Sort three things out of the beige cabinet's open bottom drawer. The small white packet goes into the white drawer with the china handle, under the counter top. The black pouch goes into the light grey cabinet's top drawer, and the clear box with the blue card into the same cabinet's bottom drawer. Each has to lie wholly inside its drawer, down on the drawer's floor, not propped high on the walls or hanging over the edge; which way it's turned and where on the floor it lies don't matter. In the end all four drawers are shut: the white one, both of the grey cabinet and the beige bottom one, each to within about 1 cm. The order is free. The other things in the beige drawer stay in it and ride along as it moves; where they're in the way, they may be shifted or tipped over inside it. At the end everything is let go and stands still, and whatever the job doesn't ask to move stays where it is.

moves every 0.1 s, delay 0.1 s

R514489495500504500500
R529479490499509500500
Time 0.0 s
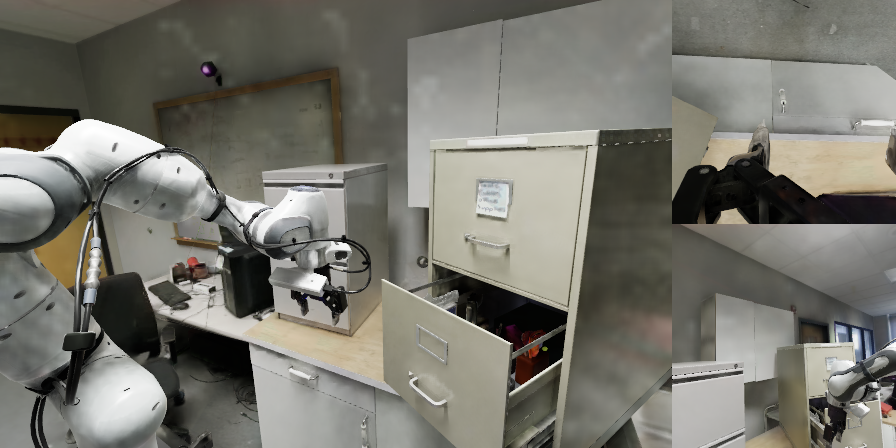C513 R488610438503599517413495549088e402511349

R549464483499515500500
R564454477498519501500
R573450475497521501500
R577450475496522501500
R578452477495522501500
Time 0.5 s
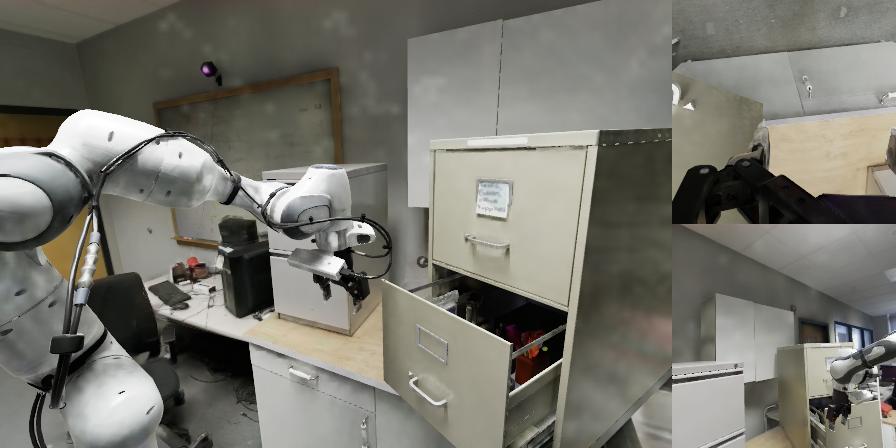C513 R508594430507598518425494566088e406511352

R579454480494522501500
R581457483493521501500
R582459486493521502500
R575471495493517502500
R568482503494513502500
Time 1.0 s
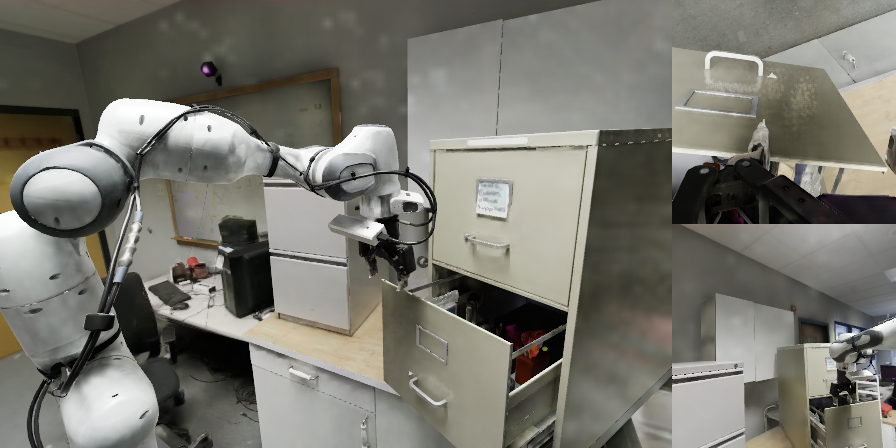C513 R534578421511599511443497582088e418512364

R558504513495509503500
R551521519496506503500
R536538515497504503500
R523547510498503503500
R509543502
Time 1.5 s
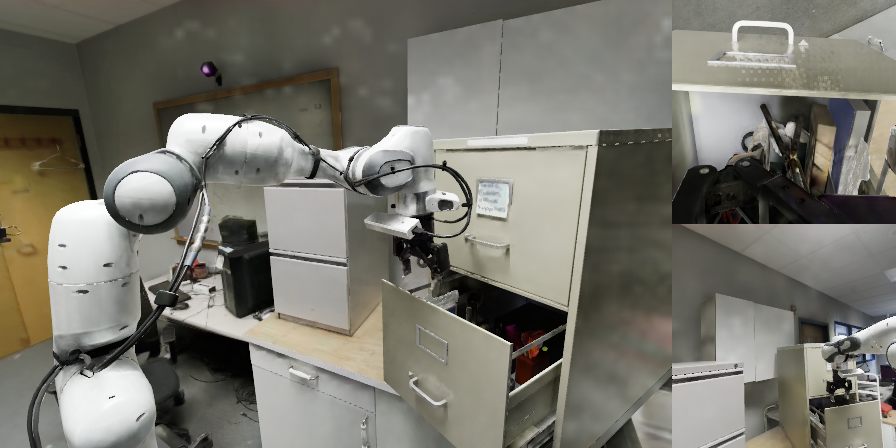C513 R550586425508600504449501586088e432516376

R499535496
R488520491
R480508487
R473499484
R468495481
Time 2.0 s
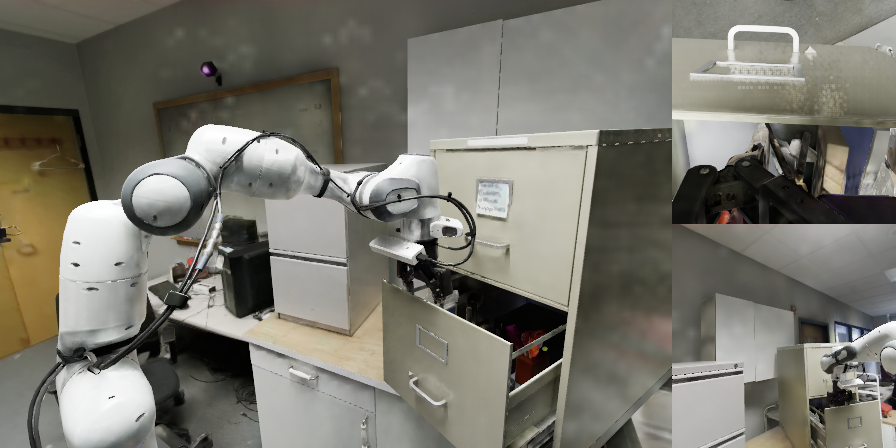C513 R549596423507600503450500586088e433517377

R455494473501501499500
R443495466
R423498455498499503500
R406499446497499506500
R396499439497499507500
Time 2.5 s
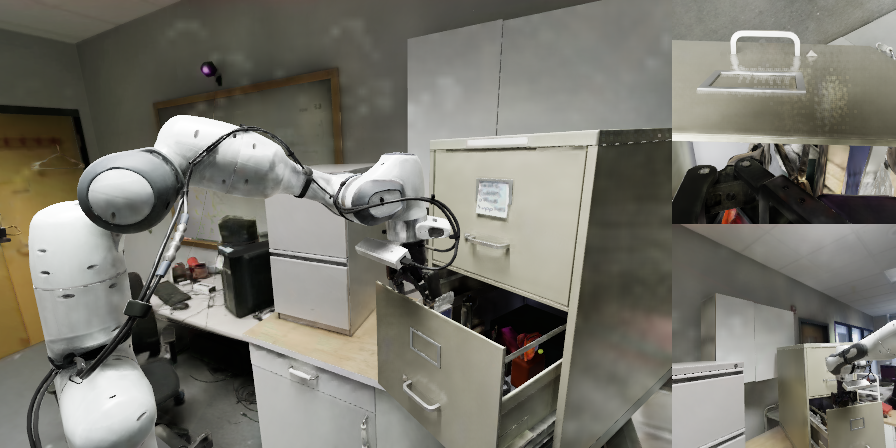C513 R539595417510599504451501587087e422513367

R391499437497499507500
R389500436497499507500
R390501436497499507500
R391502436497499507500
R394502437497499506500
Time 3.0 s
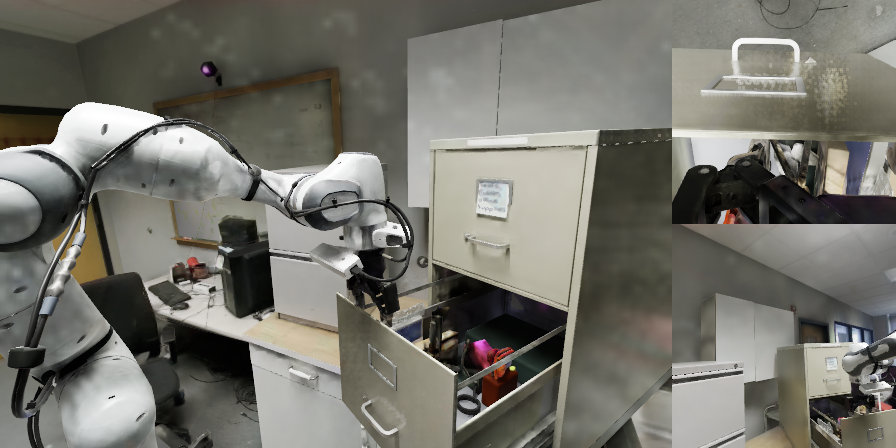C513 R512594402505600503451500587087e402512348

R401502442497499505500
R409502446497499505500
R424502455497499503500
R437502463498499502500
R448502469
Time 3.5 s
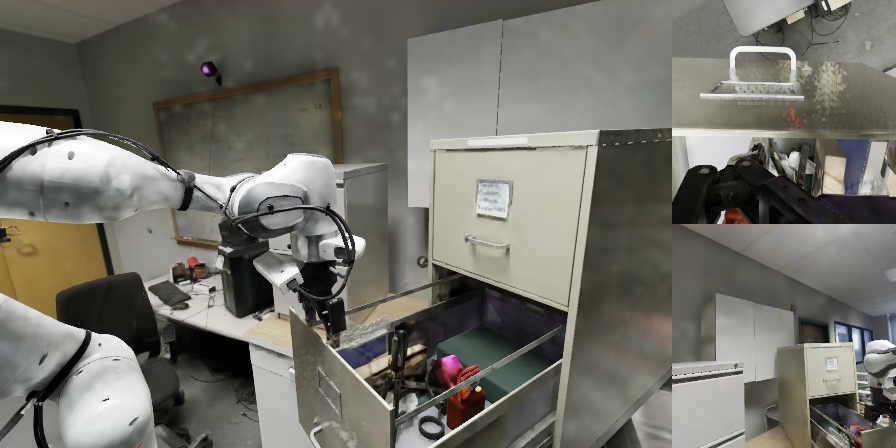C513 R488593388501600502450499587087e381519333

R455502473
R464503477
R469503481497500501500
R480503487497500501500
R489503493497500502500
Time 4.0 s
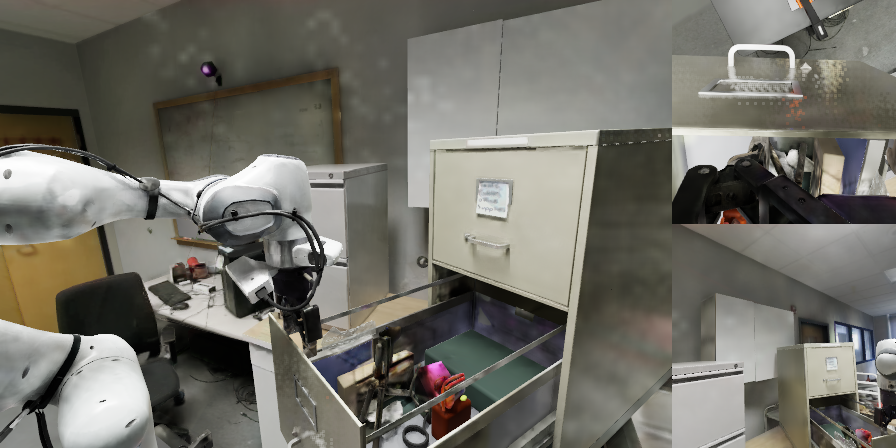C513 R480593384502600503450498587087e373524328

R491503494497500502500
R491503494497500502500
R491503494497500502500
R491503494497500502500
R491503494497500502500
R491503494497500502500
R491503494497500502500
R491503494497500502500
R491503494497500502500
R491503494497500502500
R491503494497500502500
R491503494497500502500
R491503494497500503500
R491503494498500503500
R491503494498500503500
R499489500498500503500
R507474506498500503500
R509461513496499501500
R510452519496497499500
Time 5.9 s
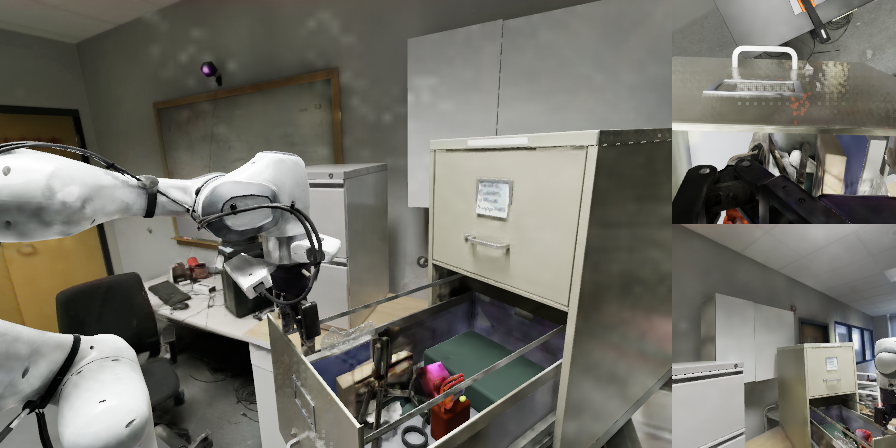C513 R480589384501600499450501587087e374523330

R511460543492493494500
R512472563487489489500
R513485581482485485500
R515493590478483482500
R518498596479482479500
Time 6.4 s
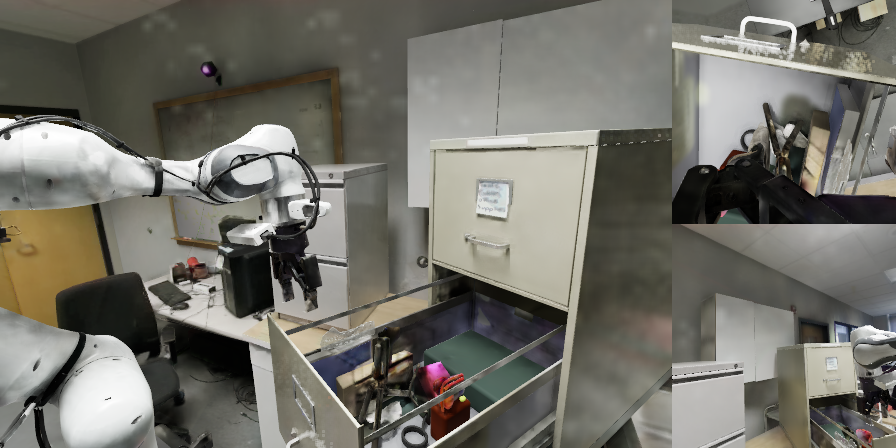C513 R481579403515597483439523576087e380518337

R519500599480481478500
R516502601484481476500
R512504603487480475500
R506507603491480473500
R501509603494479473500
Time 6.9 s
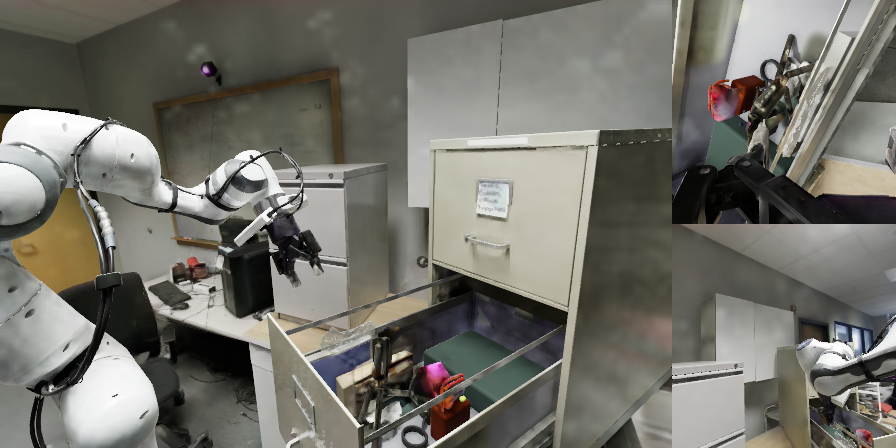C513 R484581436550580467436560548087e392512355

R495513603498479472500
R491515602501478472500
R487519601504478473500
R484521600505477474500
R482522600507477474500
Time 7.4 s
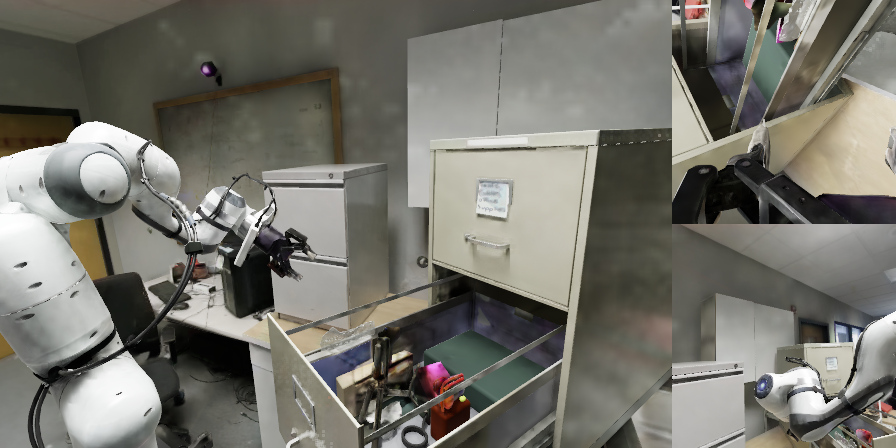C513 R481586469584552482454584528087e401511371

R481523600507477475500
R481523598507477476500
R481523597507478476500
R481523597507477476500
R481524596507477476500
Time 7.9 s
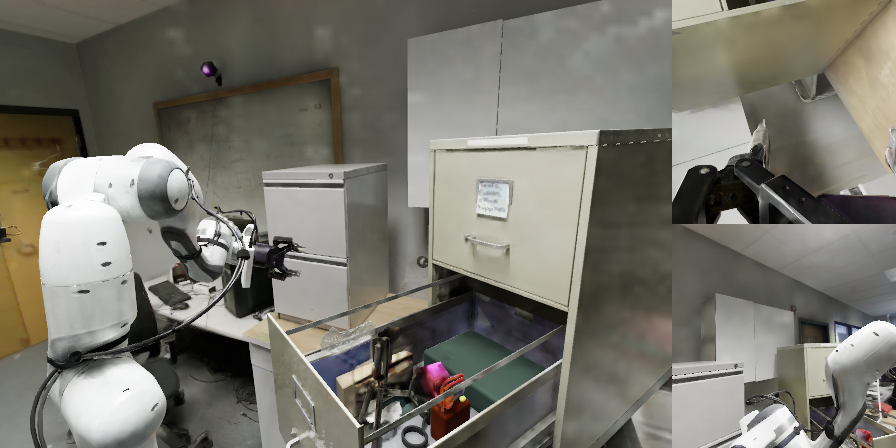C513 R474591503597518514479595522087e412517391

R482524596506477476500
R483524594506478476500
R485523594506478476500
R485523593506477476500
R487521583505479479500
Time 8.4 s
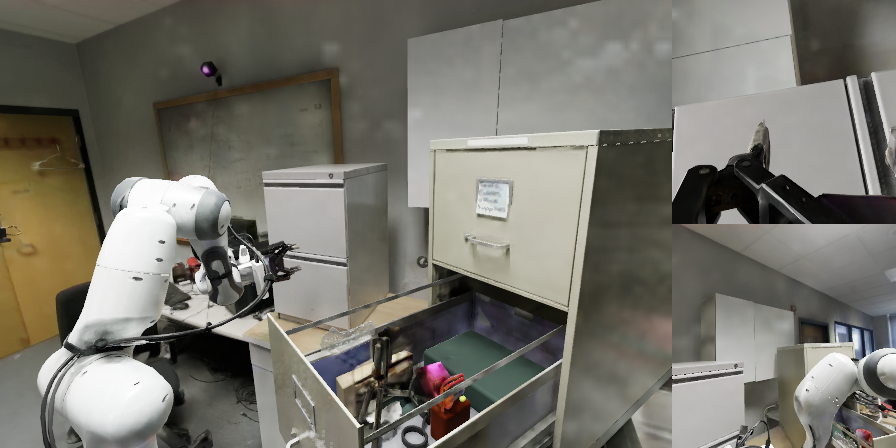C513 R468596536588484545505597525087e421531412

R489519574504482482500
R492514557503489488500
R494510545502494493500
R495507530501497497500
R496505519
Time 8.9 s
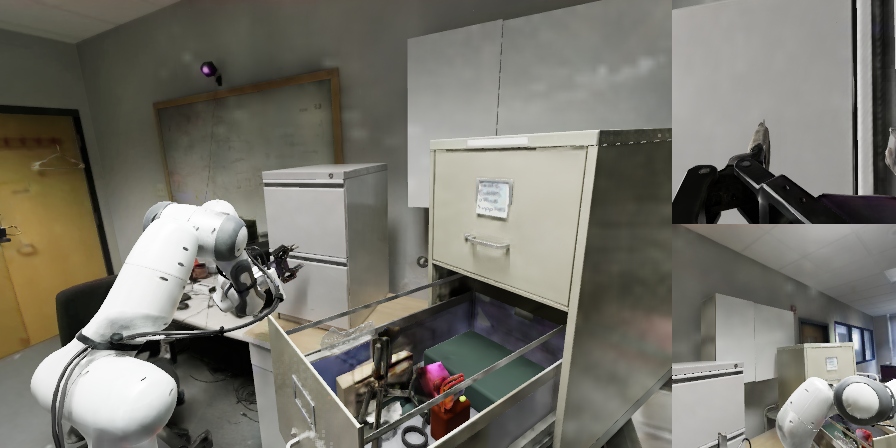C513 R466600555577469556515594531087e423544424

R498505512
R499505508
R500505507
R500506507498499498500
R499506506
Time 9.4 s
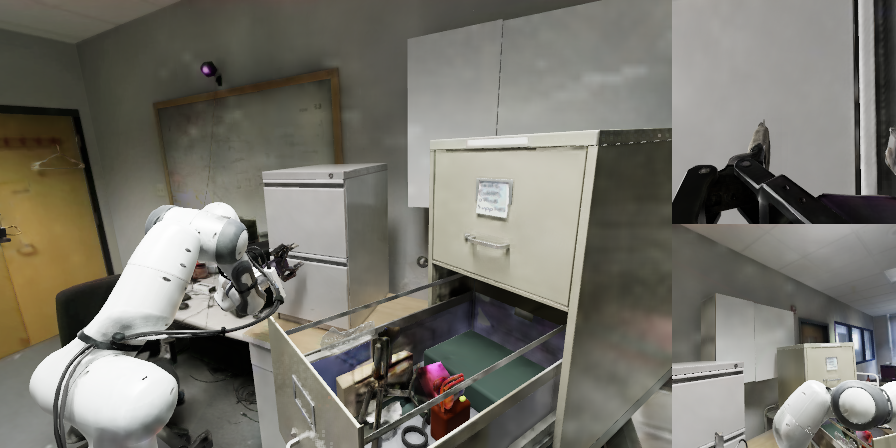C513 R465600556576468556516593532087e423546426

R499506505
R499504504
R500501502
hold
hold
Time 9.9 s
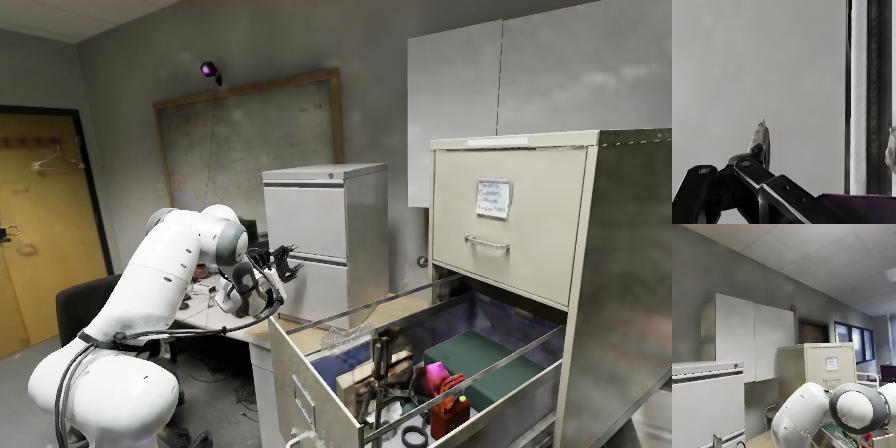C513 R465602558576468557517594530087e422547427

hold
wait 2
R504499506
R507499513
R510498518
R511499520
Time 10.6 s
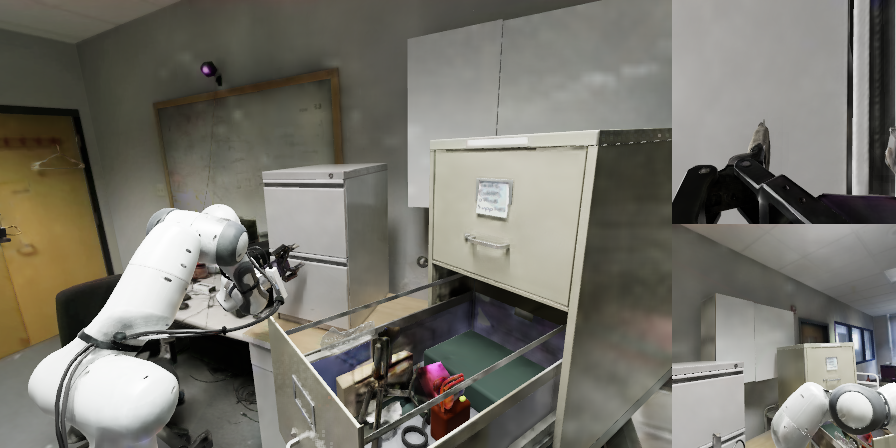C513 R466601560576469558516594530087e423548428

R510501519
R508502518
R507503516
R506502515
R505500512
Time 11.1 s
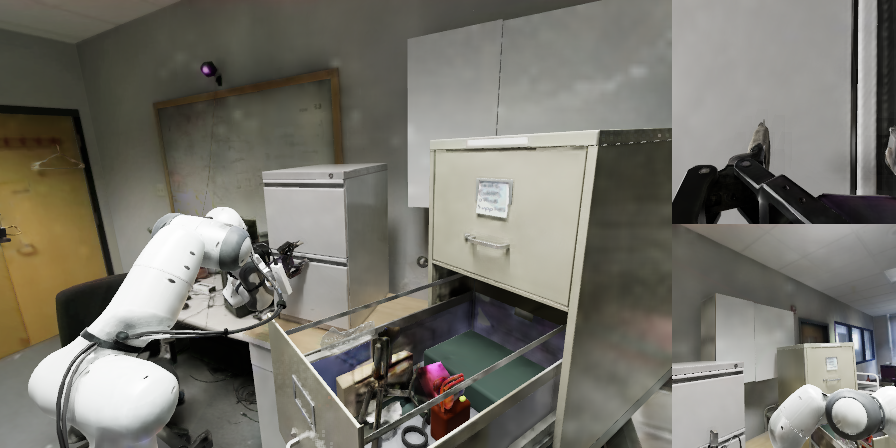C513 R470600566576469558516594530087e424551429

R503498509
R502492506
R501486503
R500486501
R499485499
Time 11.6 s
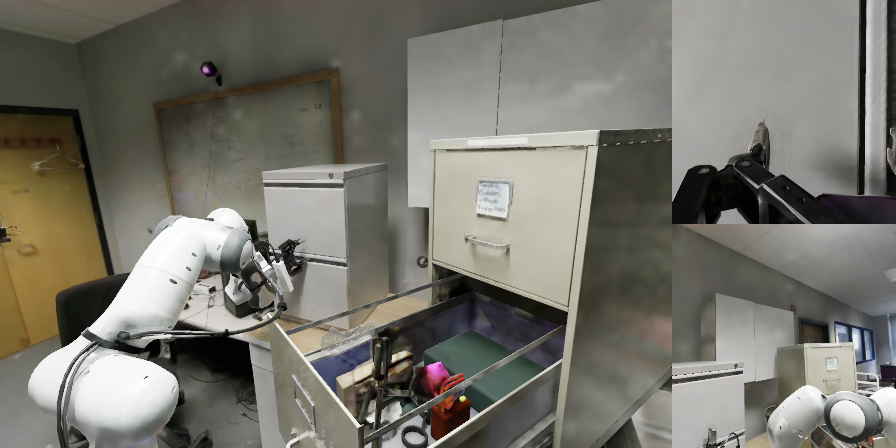C513 R470598567576468557517594530088e424552430

R499484498
R499485496
R499487495
R499486495
R499486495
R499486495
R499486495
R499486495
R499486495
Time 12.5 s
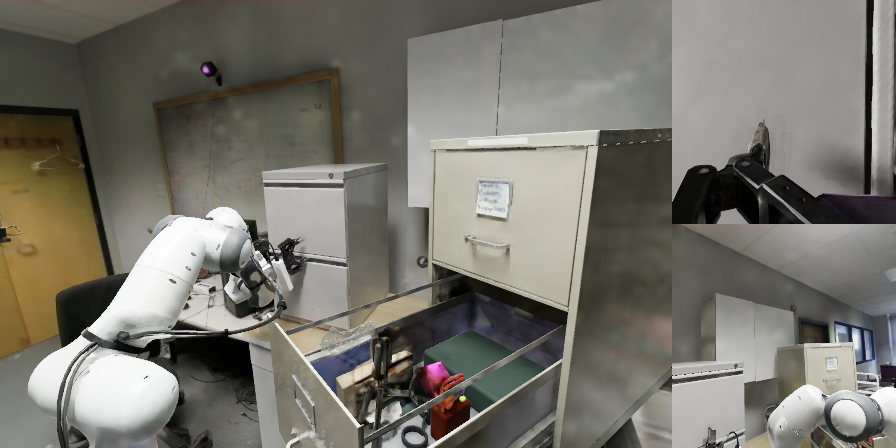C513 R470598568576469558516594529088e424552430

R499486494
R499486494
R498486494
R499486495
R499487496
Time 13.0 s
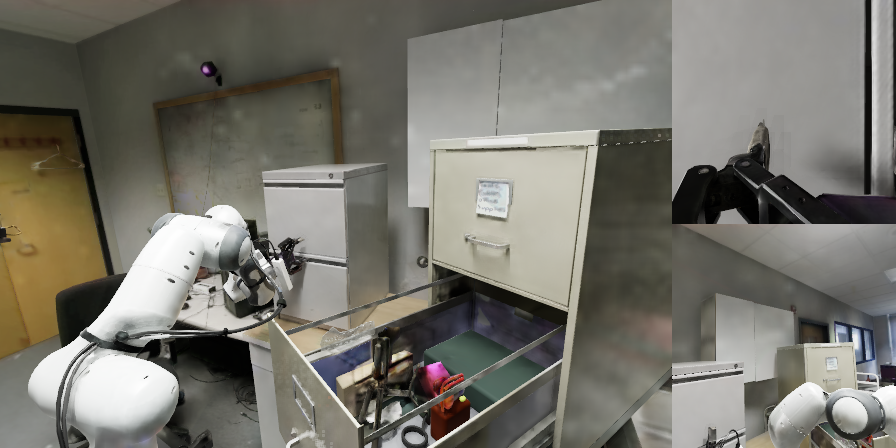C513 R470598567576471558515595528088e423550429

R500487497
R500487498503501499500
R501487499503501499500
R501487499503501499500
R501487499503501499500
R501487499503501499500
R501487499503501498500
R501487499503501498500
R501487499503501498500
R501487499503501498500
R500488497503501498500
R499488495503501498500
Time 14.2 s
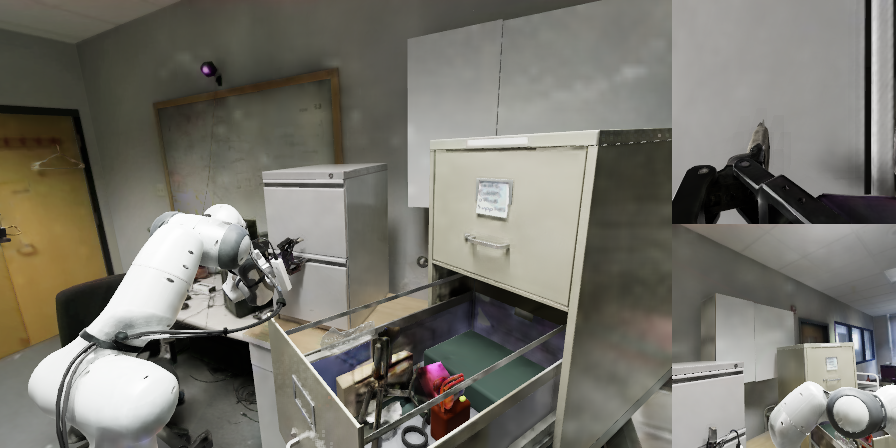C513 R469598566576471558515595528088e423549428

R497488491503500498500
R496488488503500498500
R493488483504500498500
R491487479505500497500
R487487473506500497500
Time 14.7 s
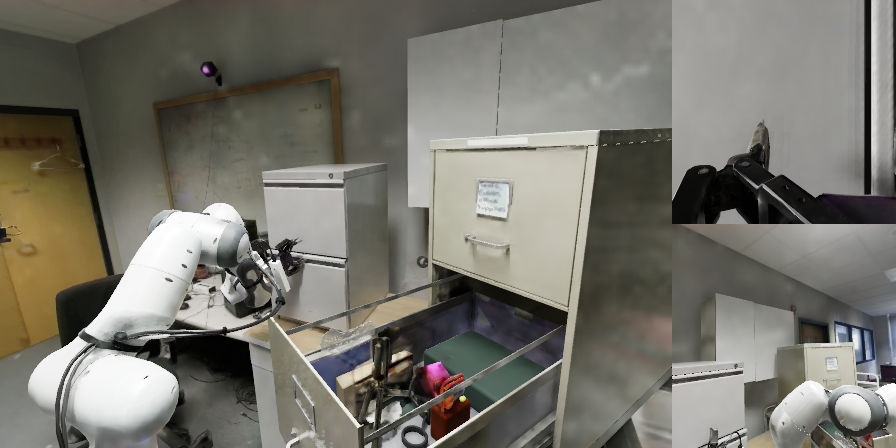C513 R468598563576470558515594529088e422547427

R485487467506500496500
R479488457507500496500
R475488448507500496500
R470489439506500497500
R467489432504500498500
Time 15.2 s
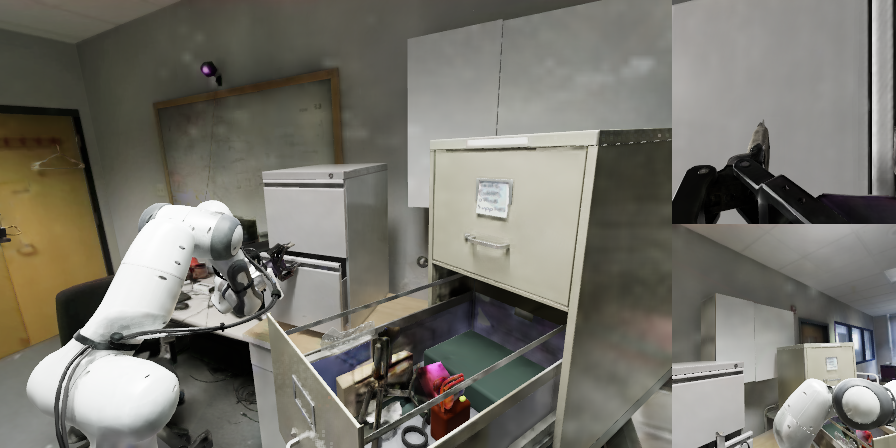C513 R460597550575463555519592535088e419541423

R464490428
R463490425
R463491425
R463491425
R466493430
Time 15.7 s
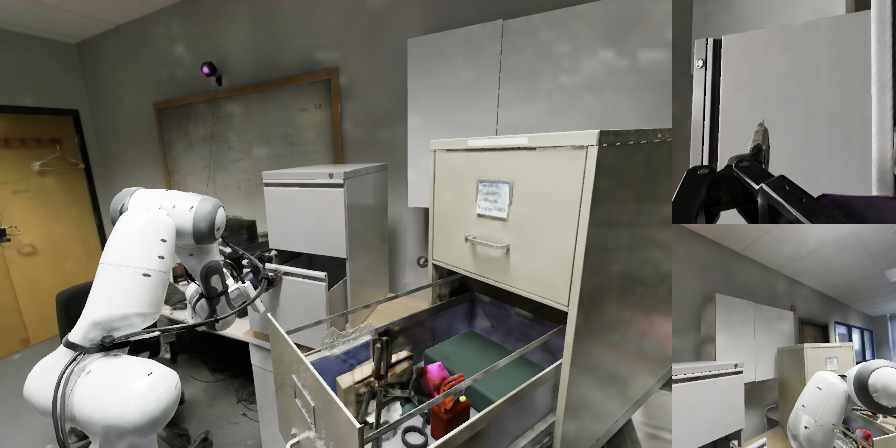C513 R447597526575462554519591537088e413531415

R468494435
R473497445
R478500453
R482503462
R486505468
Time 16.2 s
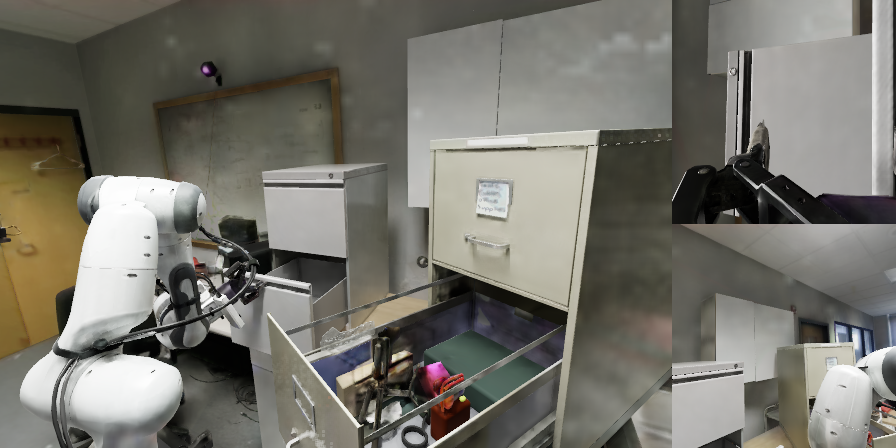C513 R436597506573461555520590538088e407524407

R493514482496502502500
R499523494491502505500
R504524503487502507500
R506525508484502509500
R506520508483502510500
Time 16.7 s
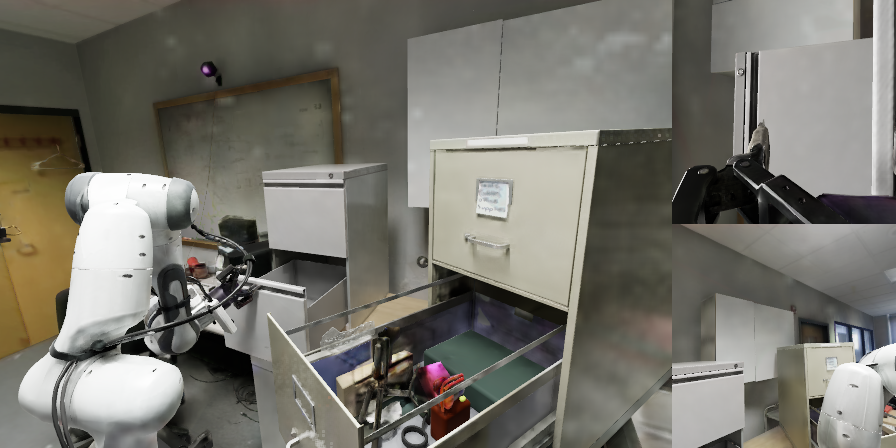C513 R434597502574463557519592535088e405522403

R506516508483502509500
R505516507486502508500
R504516506489502506500
R503516505492502504500
R503516504493503503500
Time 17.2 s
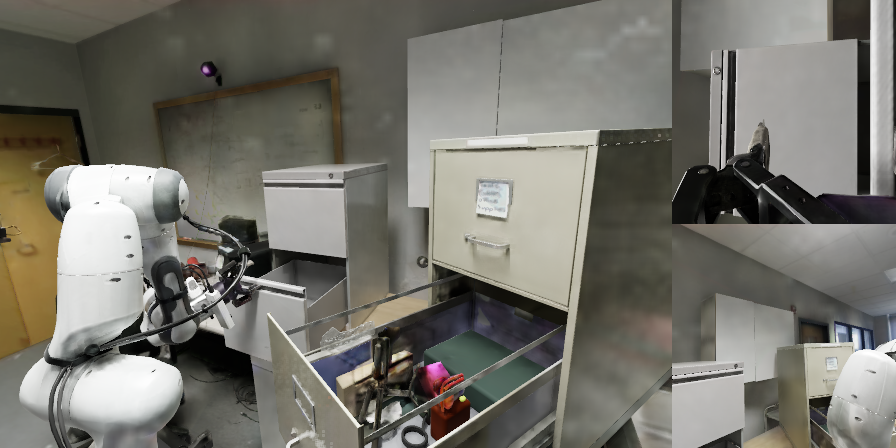C513 R435597503575473560513595527088e404518397

R503516504493503503500
R503516504493503503500
R503516504494502503500
R503516504494502503500
R503516504495502503500
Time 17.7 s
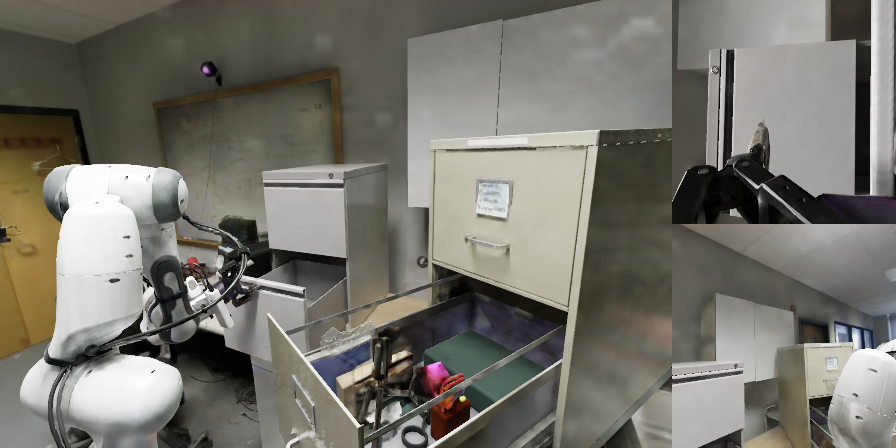C513 R435597503576474560514596525088e404518396

R503515504495502503500
R502515504496502503500
R500515505496501503500
R498515506497500503500
R496515507497499503500
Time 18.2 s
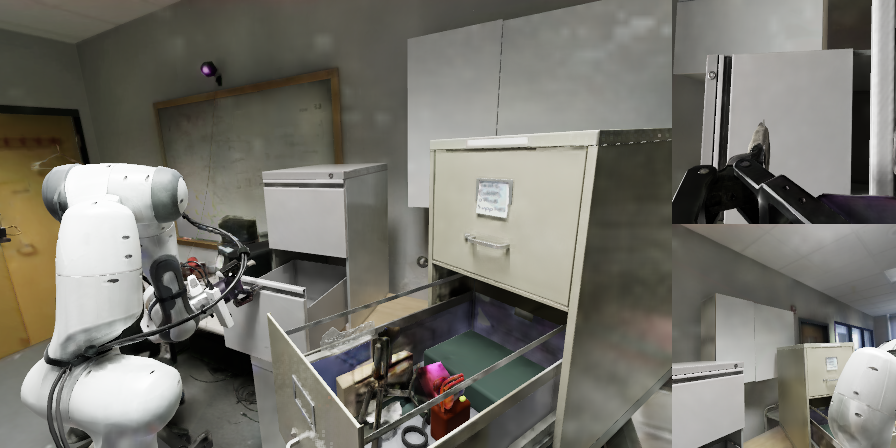C513 R437597502578475558514596522088e404518396

R496515507498498503500
R496514506498498502500
R497511505
R498509504
R498507504
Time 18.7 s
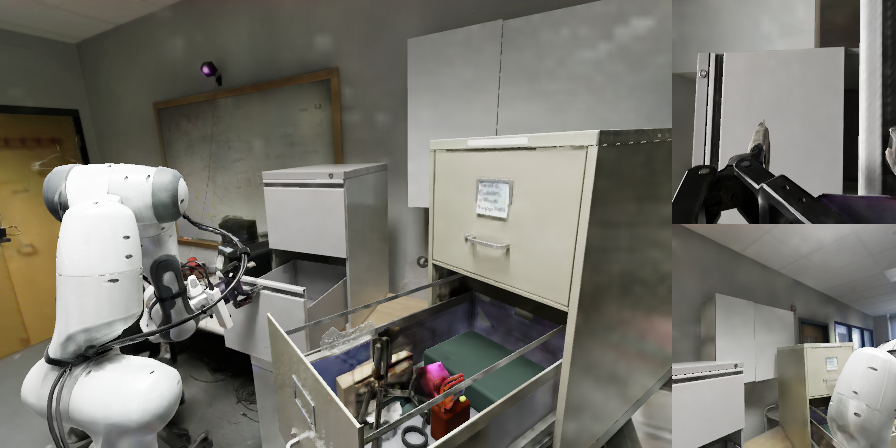C513 R436599503578478559512597521087e404518396

R498507504
R498507504
R498507504
R498507504
R498507504
R498507504
R498507504
R498507504
R498507504
R496507500499499501500
R494506495498499502500
R490507487
R487508479
R486506467497501504500
R486503458496502505500
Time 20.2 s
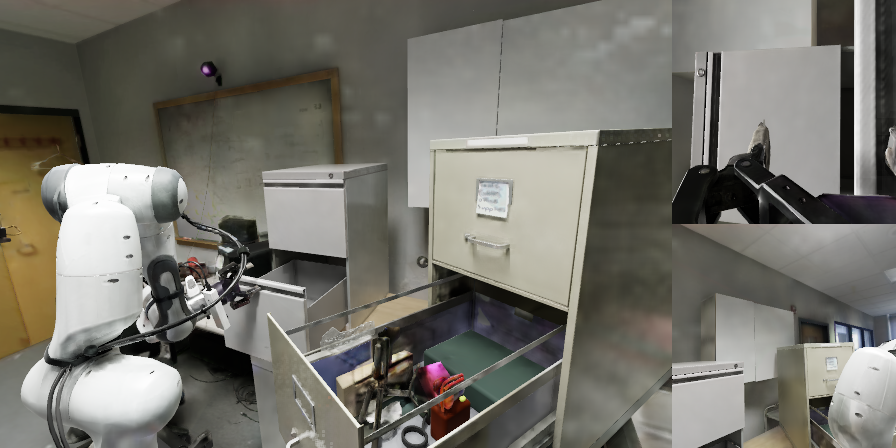C513 R433602501578481559509598519087e403517394

R497491459498505510500
R508479464500508514500
R521470469501512520500
R529466471502514524500
R534465473501516526500
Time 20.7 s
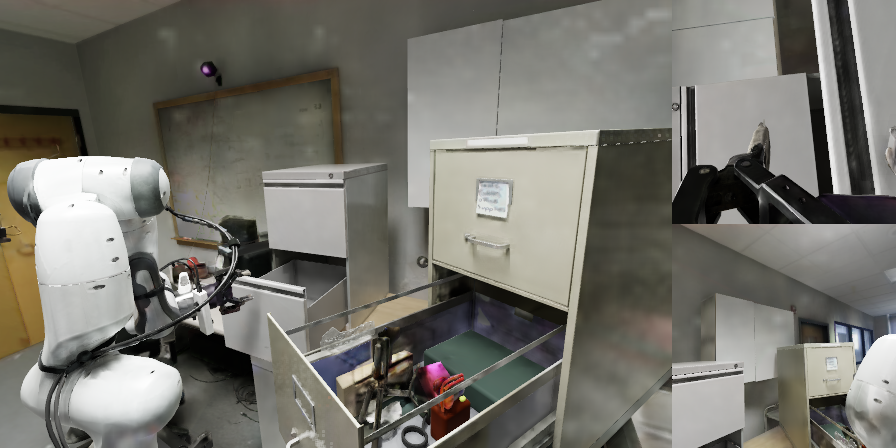C513 R434603492587501550490598515087e400513382

R537464474501517527500
R536466475501518528500
R535469476501518528500
R535472476500517529500
R535475476500517529500
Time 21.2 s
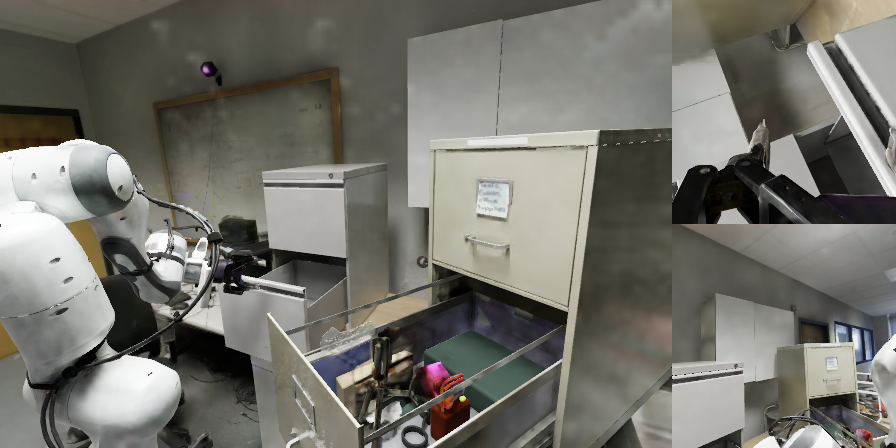C513 R447593485589534529459588523087e398510364

R535477475500517529500
R535478474500517529500
R535481472501516530500
R536482471502515531500
R537484468503514531500
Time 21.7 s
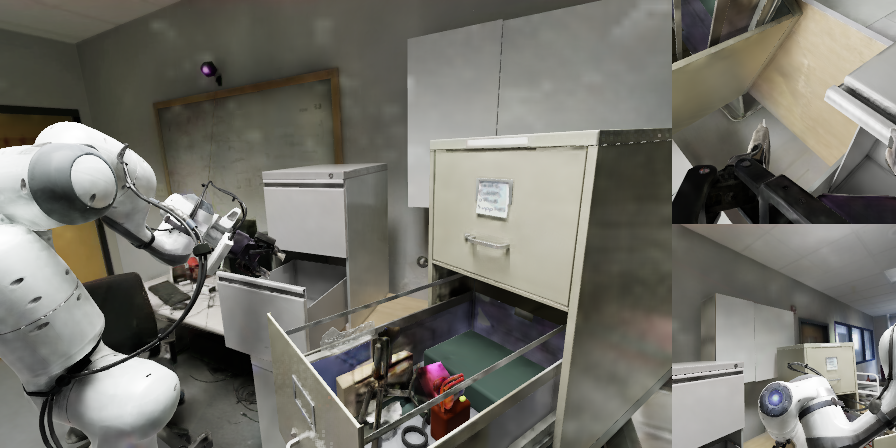C513 R460586477574566510435567536087e399510355

R538485466503514531500
R538487463504513531500
R539488460505513532500
R540490455506512532500
R541491451507512532500
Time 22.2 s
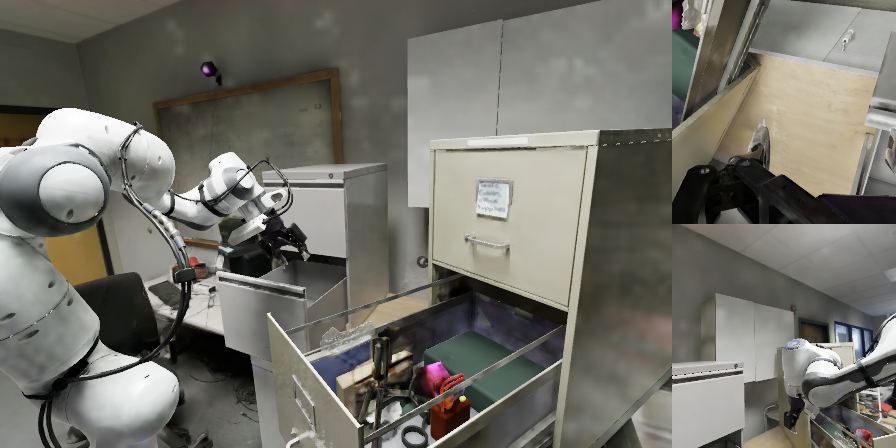C513 R477581466544590507423534553087e403511350

R542493445508511532500
R543495442510510532500
R543498439512509532500
R542499438514508532500
R539503438515508532500
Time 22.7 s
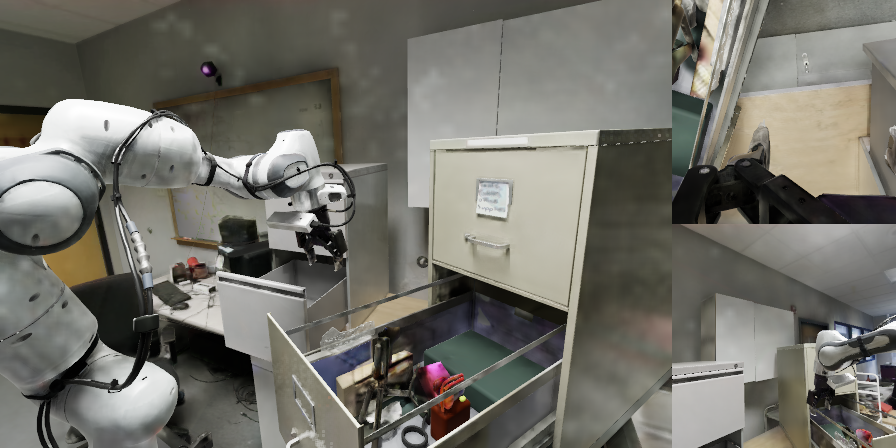C513 R497578444509598519426494567087e408511346

R537505440516508531500
R535510443517508530500
R533514445518508529500
R528520446519509528500
R525524447519510526500
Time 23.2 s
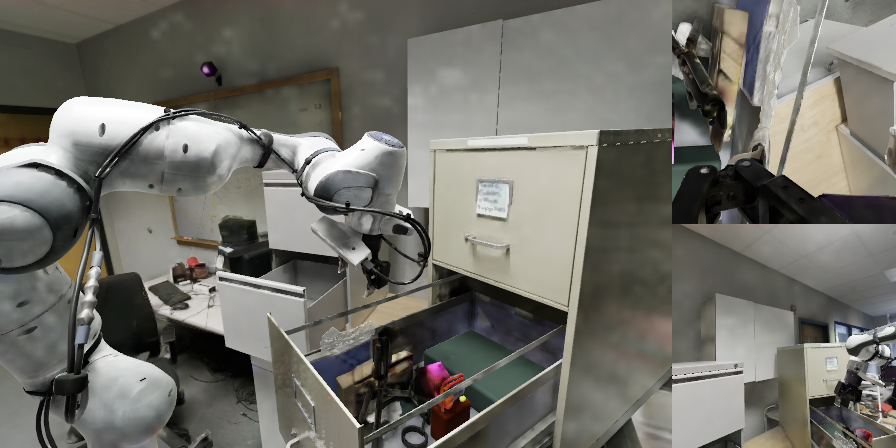C513 R512581420481587545445452568087e414512345

R517526455517509522500
R511526462515508518500
R504522474509504512500
R500519481505501508500
R496512492502499506500
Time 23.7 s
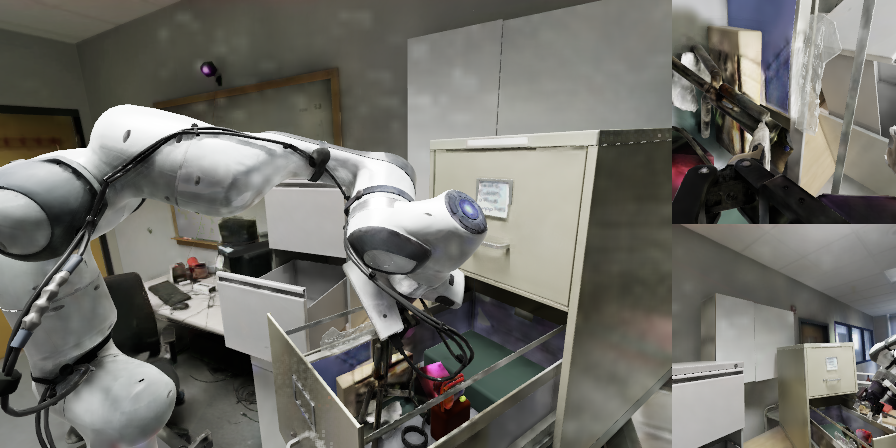C513 R519590403473573563463432563087e421512352

R494505498501498505500
R493501501501498504500
R492499501501498504500
R491499501502499504500
R491498501502499504500
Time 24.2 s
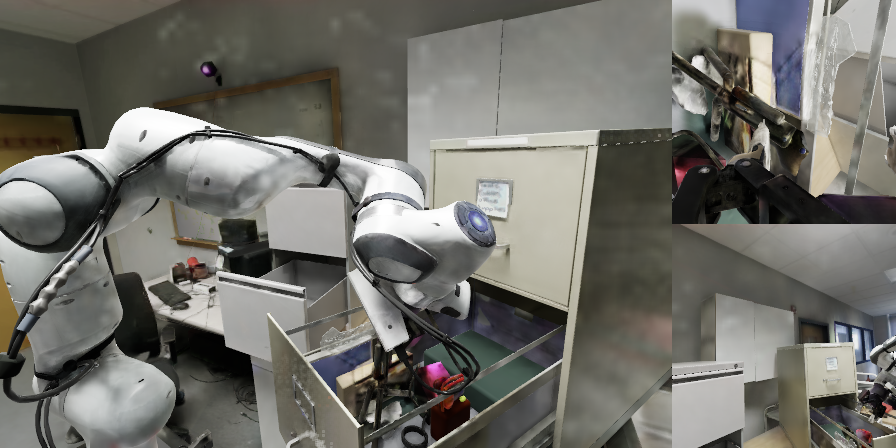C513 R519591403472573562463432563087e423512355

R493499501502499503500
R495500501
R497501501
R499501501
hold
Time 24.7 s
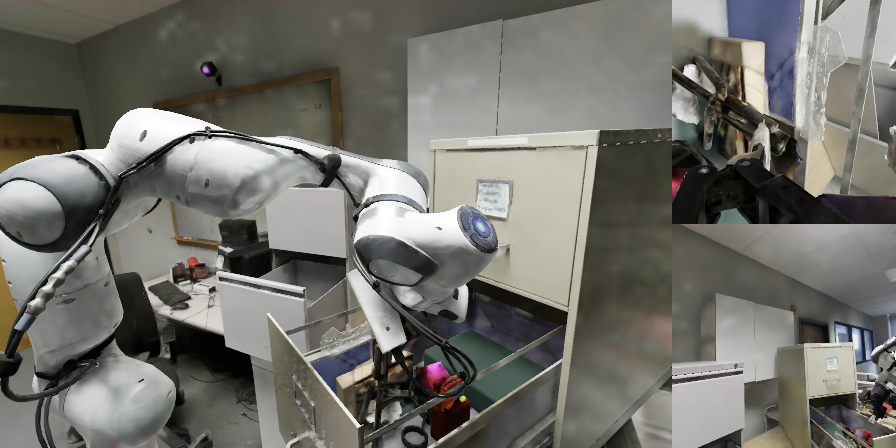C513 R517591402469571563465430562087e423512355

hold
hold
hold
hold
hold
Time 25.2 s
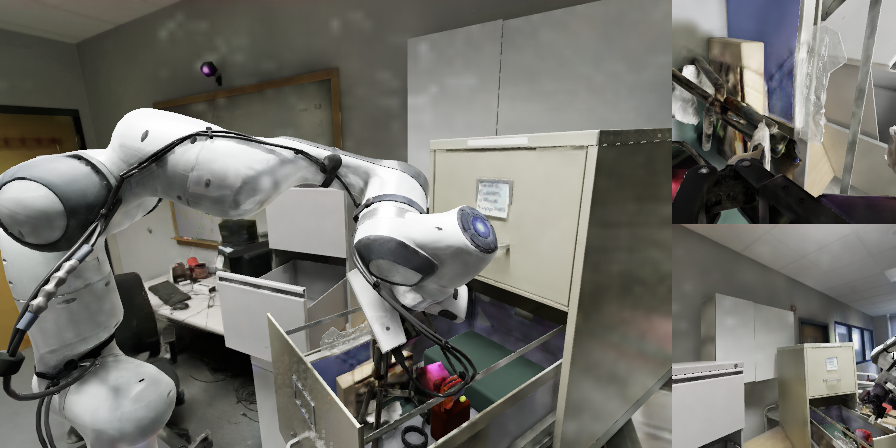C513 R517591403469571563465430561087e423512356

R494511508499498502492
R488522517498496503492
R482534526497495504495
R478544531496495505500
R478546532497496503500
R481546530498498501500
